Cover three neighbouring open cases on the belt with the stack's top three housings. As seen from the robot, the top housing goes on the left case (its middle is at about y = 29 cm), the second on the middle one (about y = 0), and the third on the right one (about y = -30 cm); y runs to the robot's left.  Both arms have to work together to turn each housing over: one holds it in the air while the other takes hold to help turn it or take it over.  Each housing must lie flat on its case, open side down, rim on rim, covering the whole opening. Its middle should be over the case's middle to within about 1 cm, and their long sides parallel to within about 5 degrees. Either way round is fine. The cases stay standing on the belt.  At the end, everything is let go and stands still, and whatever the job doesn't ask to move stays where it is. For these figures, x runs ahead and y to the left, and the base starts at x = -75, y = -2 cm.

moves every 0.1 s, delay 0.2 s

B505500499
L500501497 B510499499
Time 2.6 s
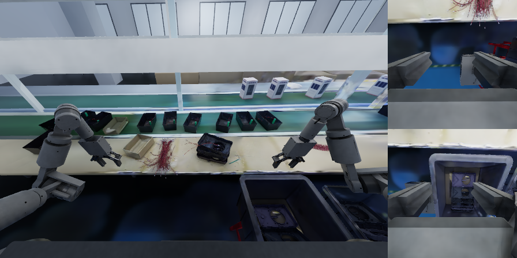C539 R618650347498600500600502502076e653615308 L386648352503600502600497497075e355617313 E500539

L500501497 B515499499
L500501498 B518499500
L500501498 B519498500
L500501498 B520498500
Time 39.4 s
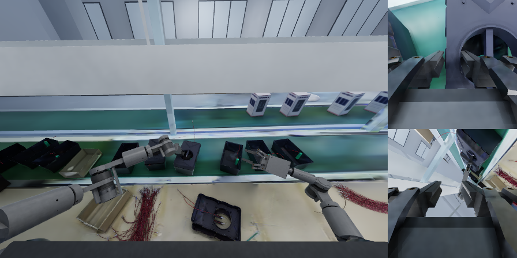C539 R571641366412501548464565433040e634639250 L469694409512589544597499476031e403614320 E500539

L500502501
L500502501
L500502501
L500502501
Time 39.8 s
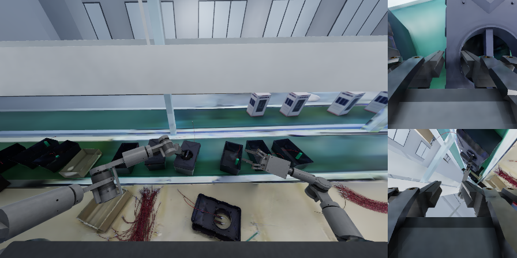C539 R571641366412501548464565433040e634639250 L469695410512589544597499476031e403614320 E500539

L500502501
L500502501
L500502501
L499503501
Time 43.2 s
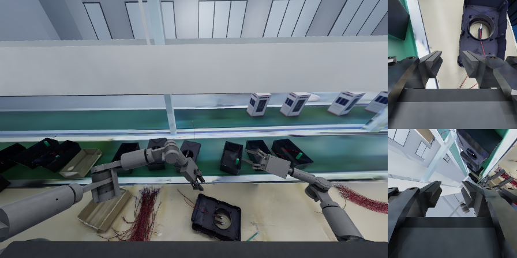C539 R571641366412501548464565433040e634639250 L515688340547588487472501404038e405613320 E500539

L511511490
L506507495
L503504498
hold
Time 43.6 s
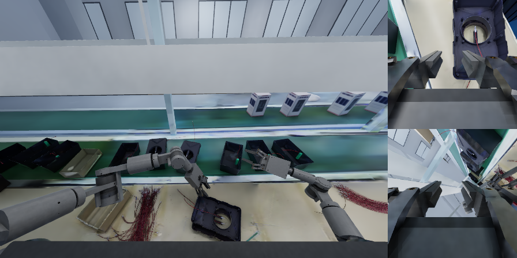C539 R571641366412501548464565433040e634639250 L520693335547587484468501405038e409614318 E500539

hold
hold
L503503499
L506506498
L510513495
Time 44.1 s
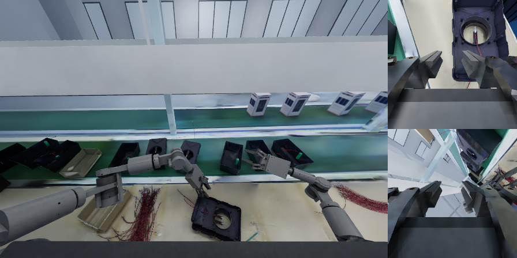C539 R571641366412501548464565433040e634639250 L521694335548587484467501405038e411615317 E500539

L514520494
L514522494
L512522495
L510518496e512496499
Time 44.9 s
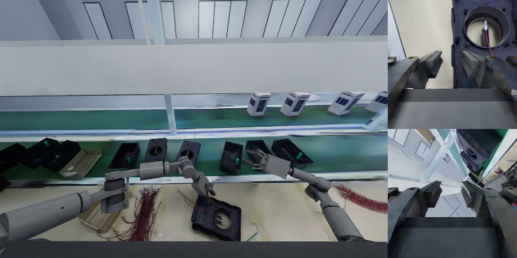C539 R571641366412501548464565433040e634639250 L529708332548587485468502405027e421615314 E500539

L501500500500500500493
Le500497504
hold
hold
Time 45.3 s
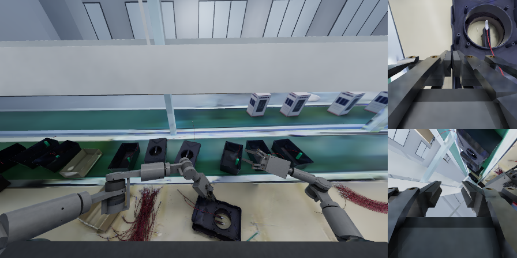C539 R571641366412501548464565433040e634639250 L530709331547587485468501405003e421615313 E500539

hold
hold
R499500500500500500521 L499495500
R499500500500500500521 L499490500
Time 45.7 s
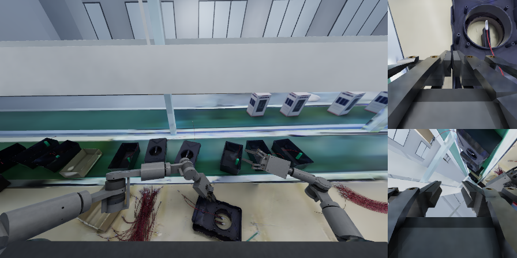C539 R571641366412501548464565433040e634639250 L530709331547587485468501405003e421614314 E500539

R500500500500500500514 L500479502
L500469502
L499457506501501496498
L498449509501503492497e471489520
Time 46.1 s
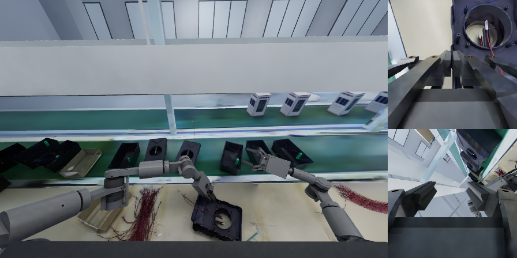C539 R571641366412501548464565433060e634639250 L530701330547587484467501406003e417613317 E500539

L496448514502504486497e459495516
L496449517504504480498
R498500496500499500500 L495452520505504478498
R495500491500497500500 L494455521505504478498
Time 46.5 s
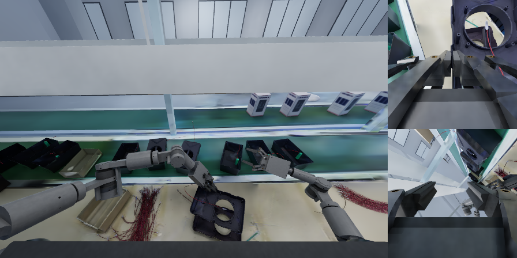C539 R571641366412501548464565433060e634639250 L529678336563576485462514408003e404611322 E500539

R490499481500494500500 L493456525505503478498
R486498473500492500500 L494457526505502478498
R480498464501488501500 L493458529505501477498
R474498458501485501500 L493459530506501477498
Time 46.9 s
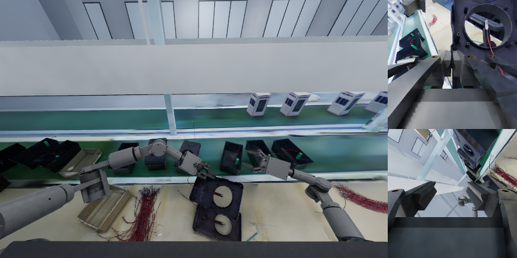C539 R567640359409501541469565430060e635638249 L527658346584552486464536414003e390615320 E500539

R470498458500484500500 L493460531506500477498
R468498460500484500500 L493461532506500477498
R468498470501485501500 L493465529505499480498
R469499479501487501500 L495471526504499483498
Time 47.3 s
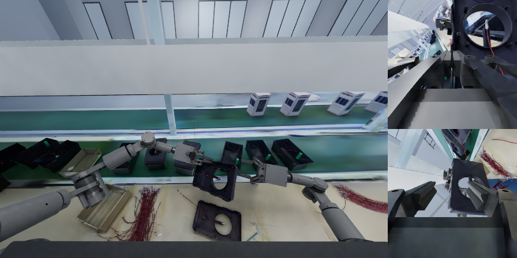C539 R555640340402500519486565425060e636638250 L523641361597521489479557421003e387619315 E500539

R473499488500493500500 L497475521503499486498
R477499494500497500500 L498479516502499489498e516501500
R484500497 L498486510502499493498
R491500500 L499491507501499496498
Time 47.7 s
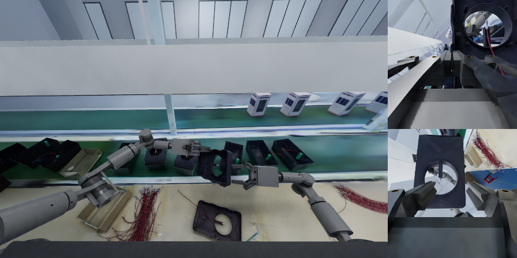C539 R543640333400500506495565424060e633639254 L521631370600501491493565424003e393621315 E500539

R496500501 L500495503
L500498501
hold
hold
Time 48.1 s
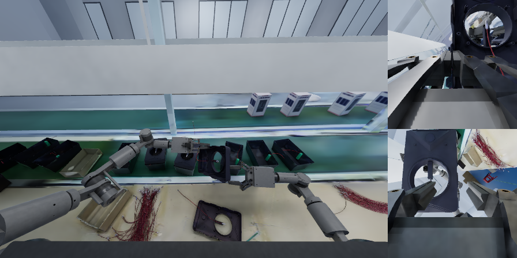C539 R541640334400500506495565424060e631640254 L521629371600497492495566425003e396621315 E500539

R497501500
R495501501
R490502503500499501500
R484504504
R481503503501499501500
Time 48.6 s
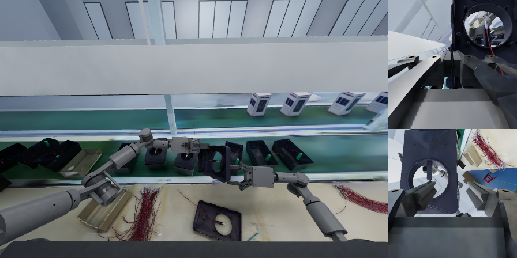C539 R538640334400499505495565424060e630640255 L521629371600497492496566425003e396621315 E500539

R481501502
R481500501
R482500501
R486499501
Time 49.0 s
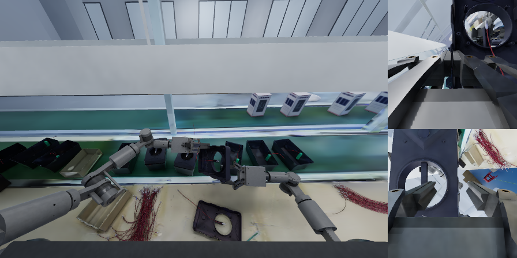C539 R530641335400498504496566425060e625641257 L521629371600497492496566425003e396621315 E500539

R489499500
R493499500500500500460
R496500500500500500460
R498500500500500500460
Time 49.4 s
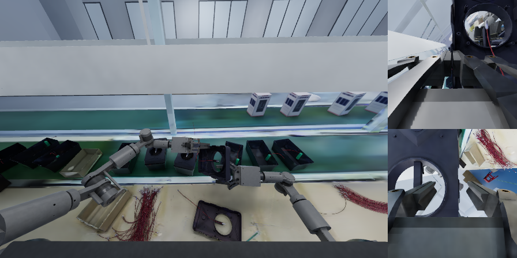C539 R525641335400498504496566425049e622642257 L521629371600497492496566425003e396621315 E500539

R499500500500500500471
R500500500500500500471
R500500500500500501471
L500500500500500500538
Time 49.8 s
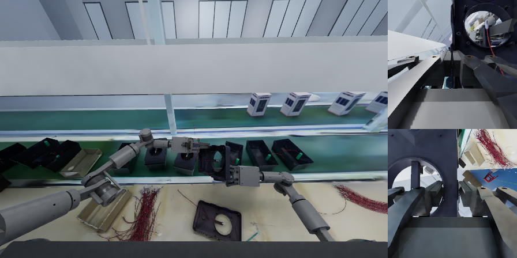C539 R525641335400499504496566425031e622642257 L521629372600497492496566425003e396621315 E500539

L500500500500500500538
L495500500500500500530
L491500501500500500511
R503500504501501498490 L480501502
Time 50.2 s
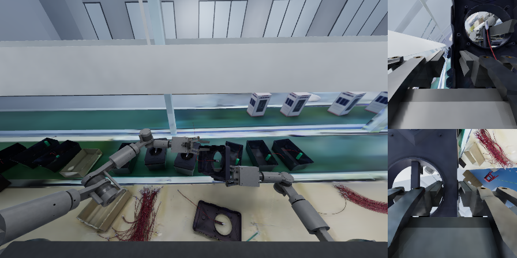C539 R525641335400498504495565424031e622642257 L521628371600497491496566425038e395621315 E500539

R506501507502501496490 L469502503
R513504513505503492490 L463502504
R519507520507505488490 L461502504
R527510528509506483490 L468502504
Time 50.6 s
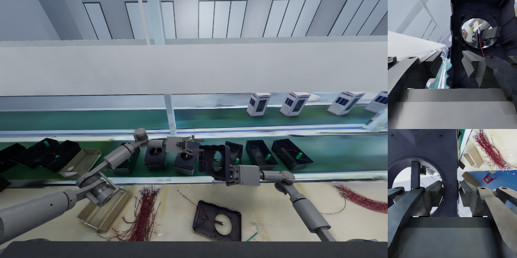C539 R527642338400504506498568427031e625641259 L509628372600497491496566425039e388621314 E500539

R533512534511507479490 L474502503
R536512537513507477490 L482501502
R537513538513506476490 L490501501
R538514539512504474490 L495501500
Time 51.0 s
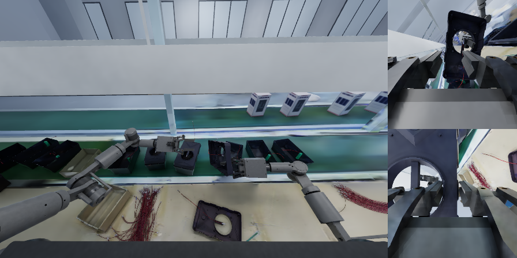C539 R540647351407531519513577438031e636638265 L498629373600497492496566425039e382621313 E500539

R537514538511504473490
R536514537511503472490
R536515537510501472490
R536515536509500471490
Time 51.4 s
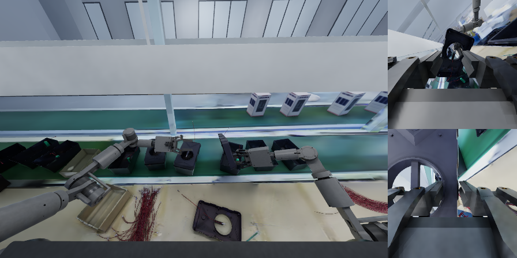C539 R555653368427560532541576449031e645632278 L497629373600497491496565425039e380621313 E500539

R534516534508500470490
R532516533507499470490e489487542
R530518531505499470490
R528518530504498470490
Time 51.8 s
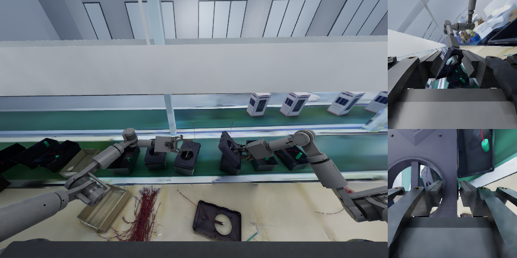C539 R570660382459582540572556459031e646626296 L497629373600497491496565424039e380621313 E500539

R525520526502497470490
R523521525501498471490
R521525521499498473490
R517528519499498481490
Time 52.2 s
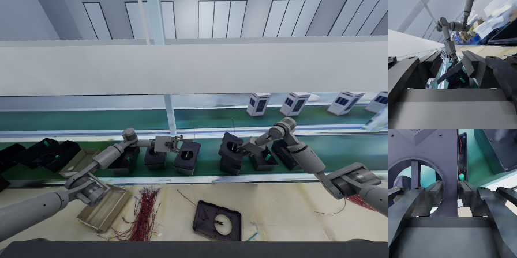C539 R582670394498590543591520463031e637621310 L497629373600497491496565424039e380621313 E500539

R515532516499499488490
R508529510500500494490
R505527504
R502518502
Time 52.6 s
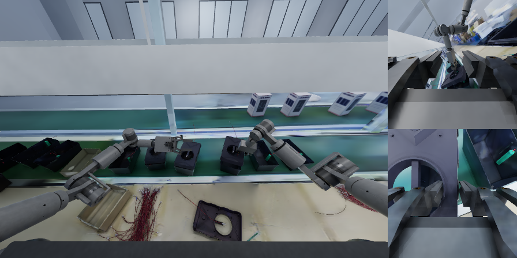C539 R588683400516590542594499465031e630620315 L496629373600497492496565424039e380621313 E500539

R501511500
R500505500
hold
hold
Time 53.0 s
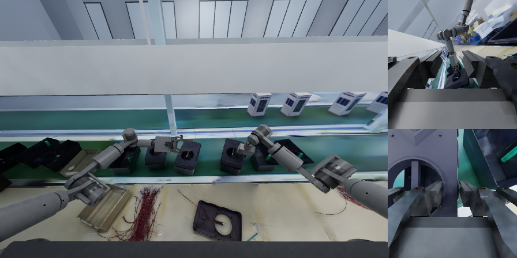C539 R588688401516589542594500465031e629621314 L497629373600497491496565424039e380621313 E500539

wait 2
R502503500
R503506501
R502509501
R502511500500501500490
R502508500
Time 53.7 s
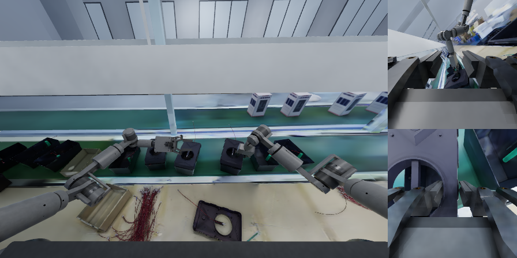C539 R589690402516589542594500465031e629621314 L497629373600497491496565424039e380621313 E500539

R500505500
R500502500
hold
hold
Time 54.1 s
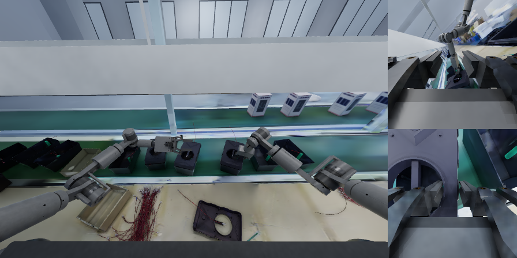C539 R589693401516589542593500464031e629622313 L497629373600497491496565424039e380621313 E500539

hold
R500501500
R500502501500501500490
R500502501
hold
R500501501
R501502501
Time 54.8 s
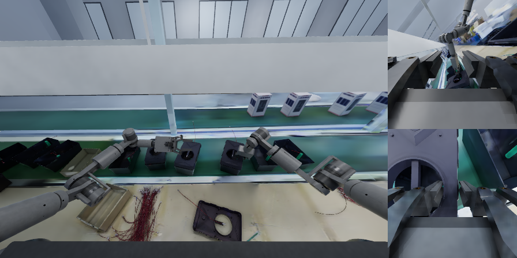C539 R589694401517589542593500463031e629622313 L497629373600497491496565424039e380621313 E500539

R501502501
R500502501
R501502501
R501502501
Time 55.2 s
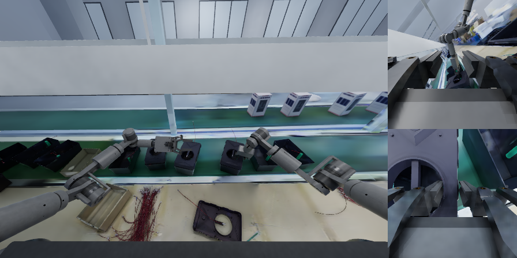C539 R590695402517589542593500463031e629622313 L497629373600497491496565424039e380621313 E500539

R501502501
R500502501
R500502501
R501502501
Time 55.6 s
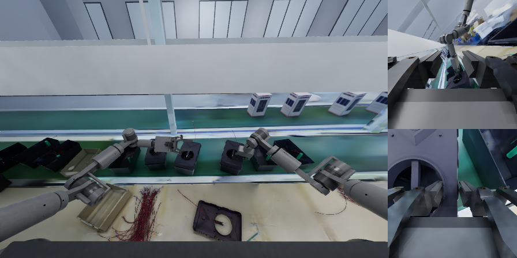C539 R590695402517589542593500463031e629622313 L497629373600497491496565424039e380621313 E500539

R501502501
R500500500
R500500500
hold
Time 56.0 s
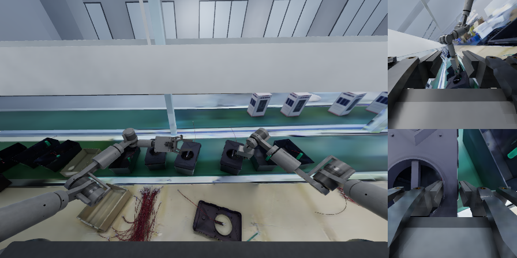C539 R590696403517589542593500463031e628622313 L497629373600497491496565424039e380621313 E500539

hold
R500500500500500500521
R500500500500500500521
R500500500500500500519
R500500500500500500506
R499496498
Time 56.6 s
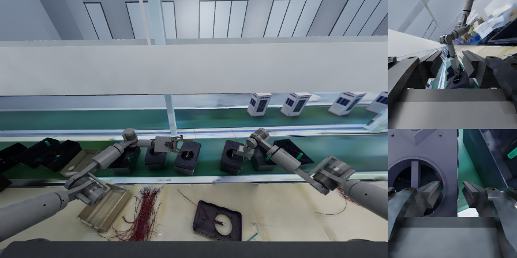C539 R590696403517589542593500463050e628622313 L497629373600497491496565424039e380621313 E500539

R499492496
R497484493
R495477489
R495471487
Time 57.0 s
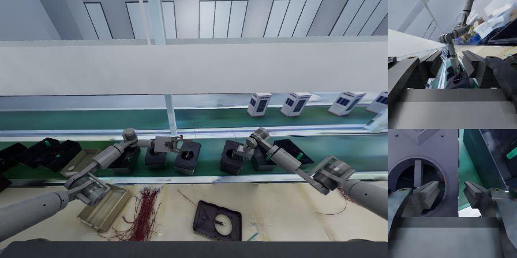C539 R589692401517589542593500464050e629622313 L497629373600497491496565424039e380621313 E500539

R494467485
R494469486
R495473488
R497482492
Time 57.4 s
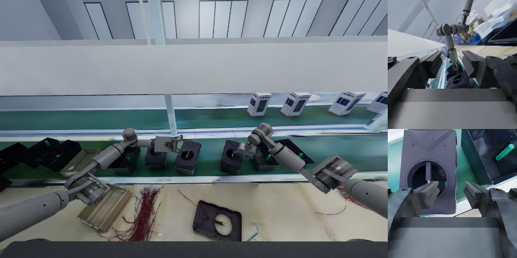C539 R586680394517589542593500464050e629621314 L497629373600497491496565424039e380621313 E500539

R498489496
R499495498
hold
hold
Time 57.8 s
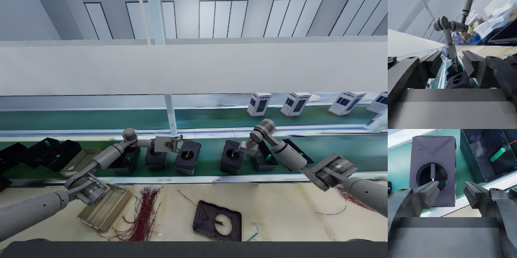C539 R585674392517589542593500464050e629620315 L497629373600497491496565424039e380621313 E500539

hold
hold
hold
hold
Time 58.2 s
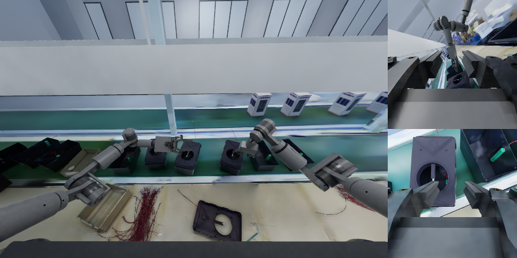C539 R585674392517589542593500463050e629620316 L497629373600497491496565424039e380621313 E500539

hold
hold
hold
hold
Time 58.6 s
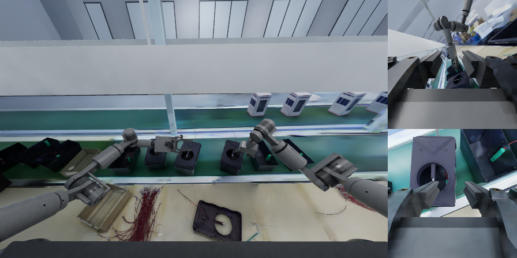C539 R585674392517589542593500463050e629620316 L497629373600497491496565424039e380621313 E500539

hold
hold
hold
hold
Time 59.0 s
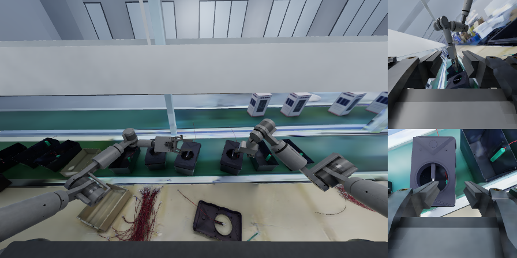C539 R585674392517589542593500463050e629620316 L497629373600497491496565424039e380621313 E500539

done
